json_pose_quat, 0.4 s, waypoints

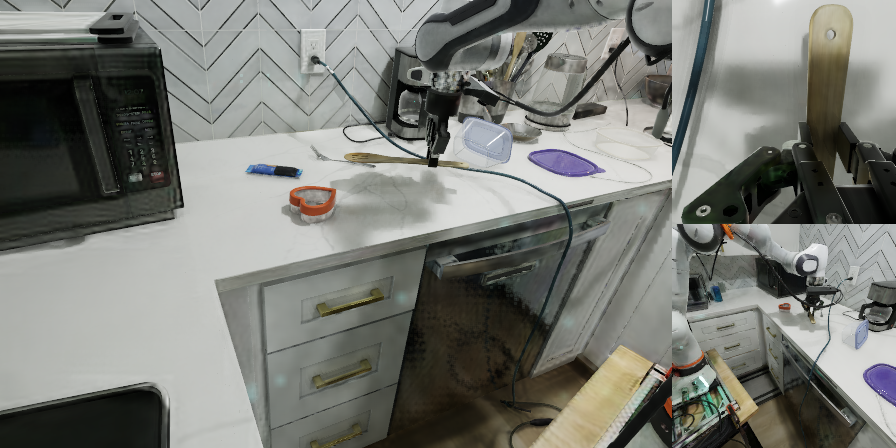R 634 -175 79, -1 1 -100, -78 62 1, 25. Camera 65 593 466, 65 -55 -53, -62 -78 5
{"arm": {"position": [0.634, -0.175, 0.079], "rotation": [0.002, 0.433, -0.901, -0.006], "gripper": 0.025}}

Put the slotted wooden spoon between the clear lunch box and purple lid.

{"arm": {"position": [0.595, -0.300, 0.160], "rotation": [0.002, 0.269, -0.963, -0.002], "gripper": 0.000}}
